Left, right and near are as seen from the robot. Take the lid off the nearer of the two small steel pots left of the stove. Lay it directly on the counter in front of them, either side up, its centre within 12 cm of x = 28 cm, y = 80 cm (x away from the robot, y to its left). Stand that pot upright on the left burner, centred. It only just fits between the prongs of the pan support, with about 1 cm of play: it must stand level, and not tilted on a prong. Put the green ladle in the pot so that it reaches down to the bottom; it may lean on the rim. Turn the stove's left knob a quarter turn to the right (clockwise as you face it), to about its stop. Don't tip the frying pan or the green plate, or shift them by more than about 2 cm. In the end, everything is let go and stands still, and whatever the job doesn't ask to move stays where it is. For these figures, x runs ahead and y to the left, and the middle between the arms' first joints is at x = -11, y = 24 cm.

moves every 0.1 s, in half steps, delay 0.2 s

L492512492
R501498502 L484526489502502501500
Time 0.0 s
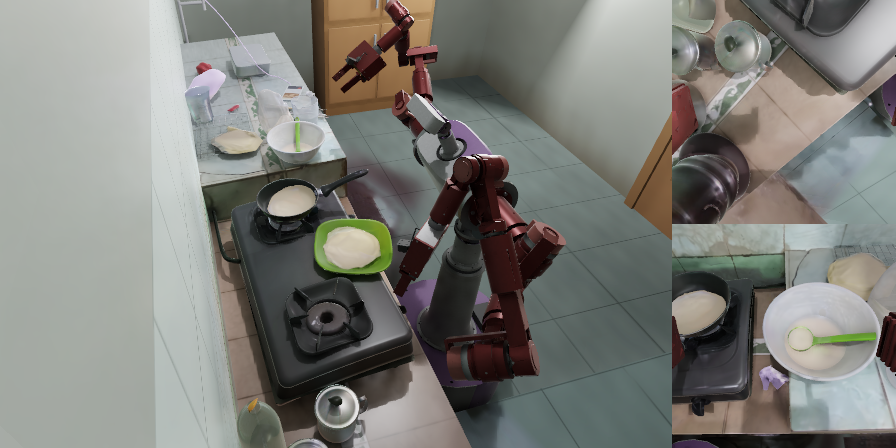C541 R506678638424561477472502596092e580687725 L545698424472596493545519587092e588688368

R501496502 L468552475506504500500e544540475
R499498502 L455572461509504498500e558556470
L451582451511502499500
L447588452511502499500
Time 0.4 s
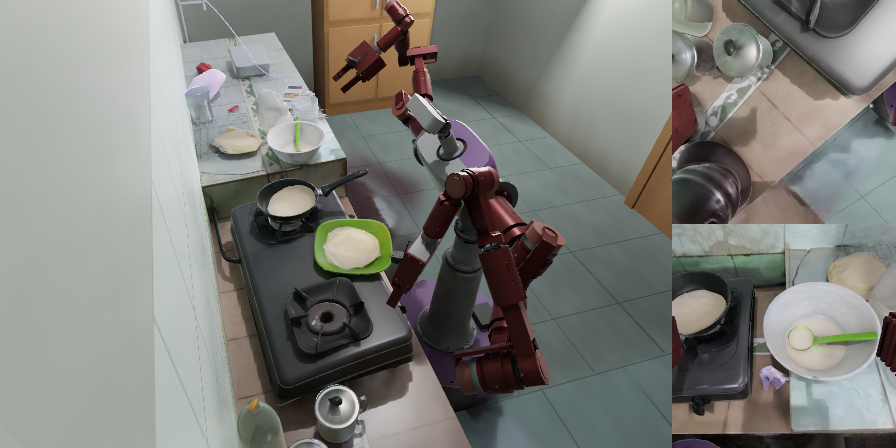C541 R506678638424561477472502596092e580687725 L539707418473596498547516587092e594695364

L447590450511502499500
L447590450511504499500
L447590452511504499500
L447590452511504499500
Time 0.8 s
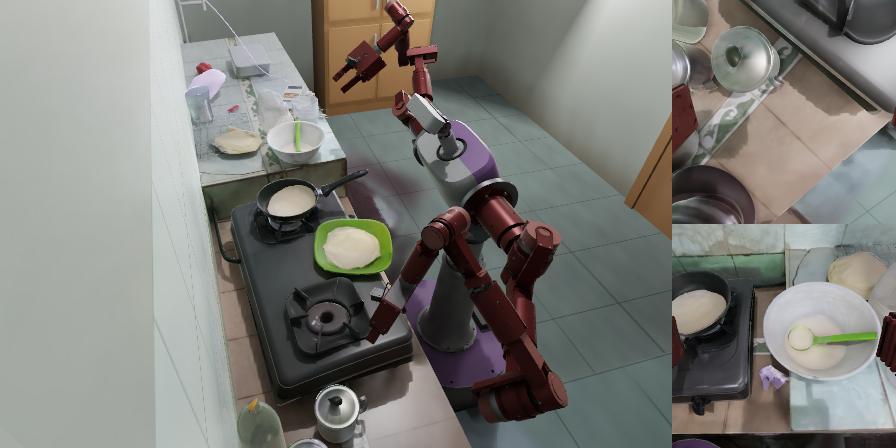C541 R506678638424561477472502596092e580687725 L528725408473596506550509586092e604708361

L447590452511502499500
L448592455511502499500
L452592462506502500500
L457592469504502499500
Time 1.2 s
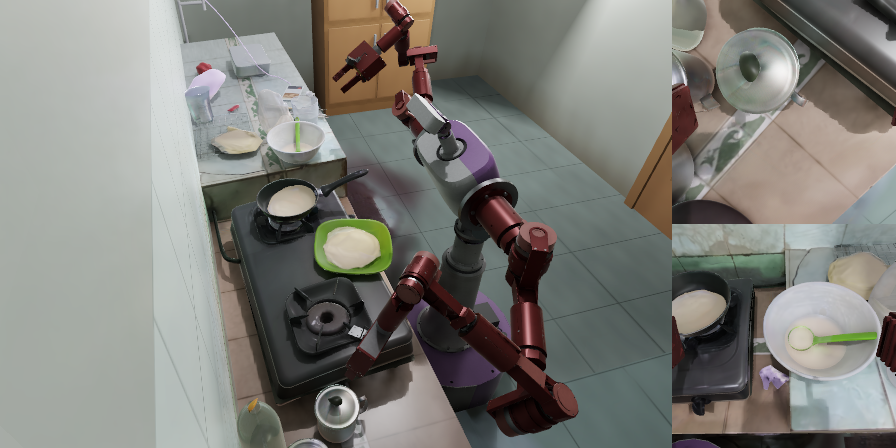C541 R506678638424561477472502596092e580687725 L516743397473595514552502586092e610716360

L465582482
L473570493
L482546499
L487530501
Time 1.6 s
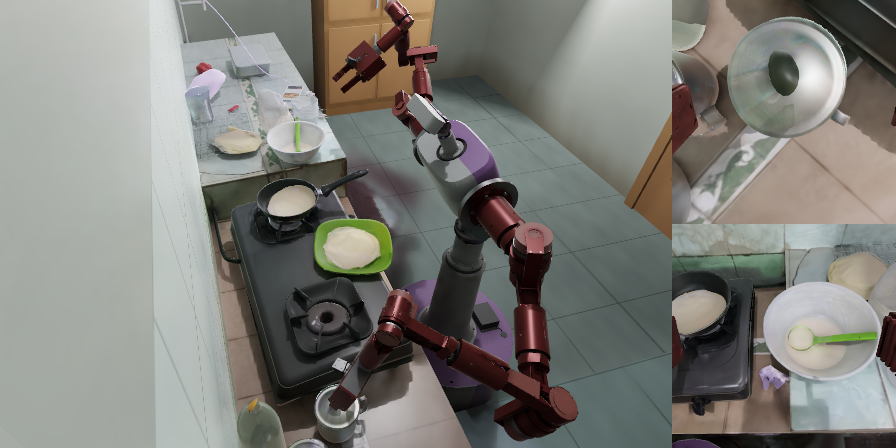C541 R506678638424561477472502596092e580687725 L509760391474595516552500586092e611720360

L493514504
L496504507
L496500507
L498502508
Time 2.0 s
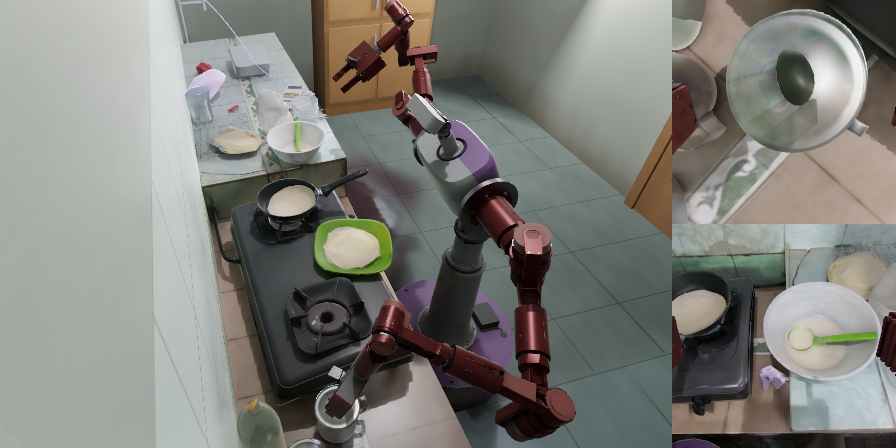C541 R506678638424561477472502596092e580687725 L508764390474595516552500586092e611721361

L498502508
L498500508
L499500504
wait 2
L497506503500496500463
L493510504500492500462
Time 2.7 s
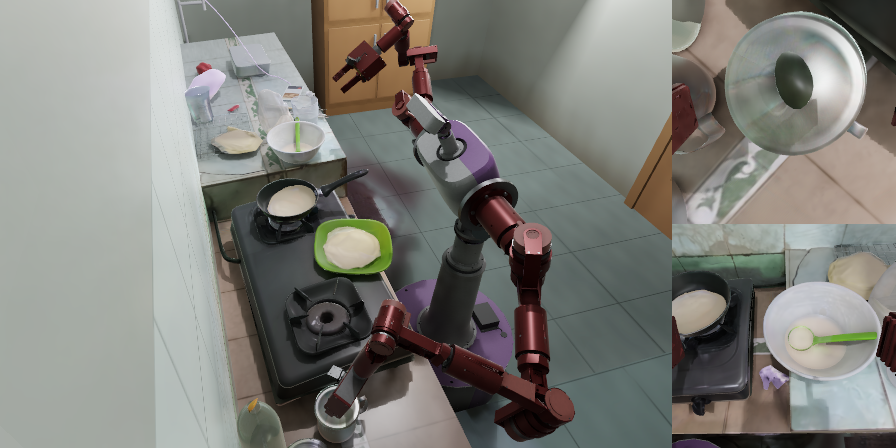C541 R506678638424561477472502596092e580687725 L508764390474595516552500586092e611721361

L493512504500490500484
L493514504500488500500
L492514506500488500500
L494514507500488500500
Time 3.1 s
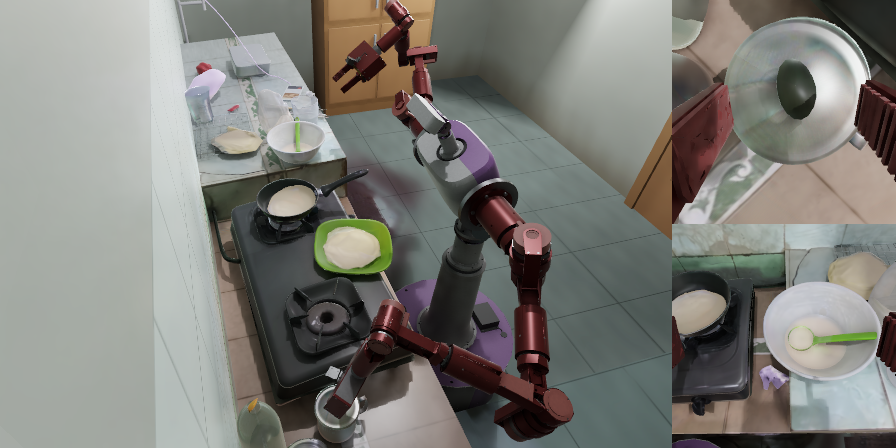C541 R506678638424561477472502596092e580687725 L506766391473595514545500589057e611722361

L495514505500490500500
L495514503500492500500
L497514503
L497516503500496500500
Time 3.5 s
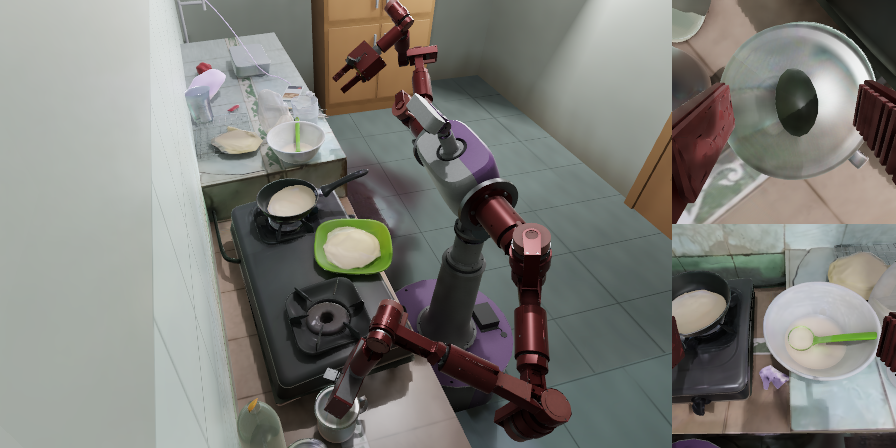C541 R506678638424561477472502596092e580687725 L505769392472595512538500593056e610723361

L498516501
L500516500
L502516501
L502518501
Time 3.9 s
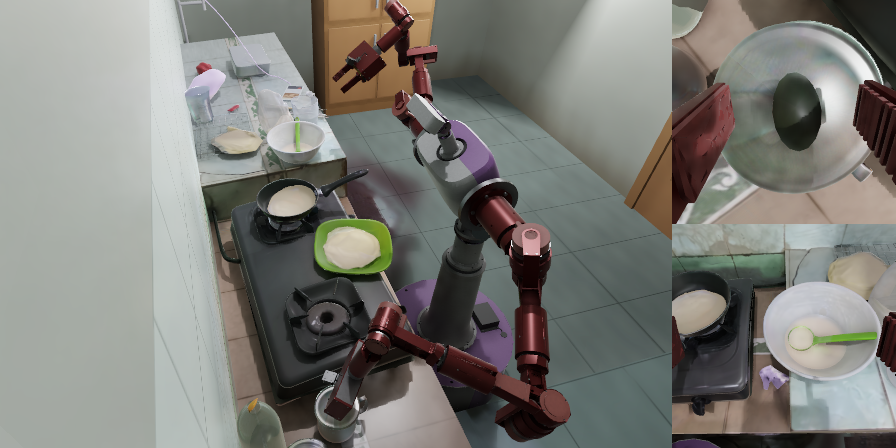C541 R506678638424561477472502596092e580687725 L504772392471595511536500593056e610724361

L500516500
L500514500
L500508500
hold
